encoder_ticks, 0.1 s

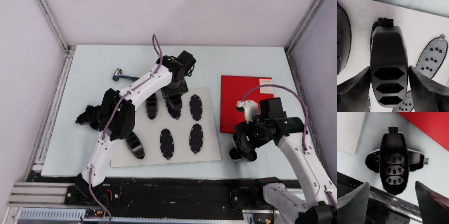R joints 8 57 46 -57 -10 -20, 185 -266 120, 35 22 -91, 49 -87 -3, 68. L joints -38 134 123 -63 -17 -54, 407 13 90, 39 5 -92, 29 -95 7, 54. Camera -160 21 945, 49 1 -87, 2 -100 0
2135,2695,2575,1397,1932,1824,68,1611,3569,3447,1328,1858,1439,54

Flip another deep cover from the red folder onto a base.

2136,2704,2552,1401,1943,1813,68,1606,3592,3421,1340,1839,1425,13
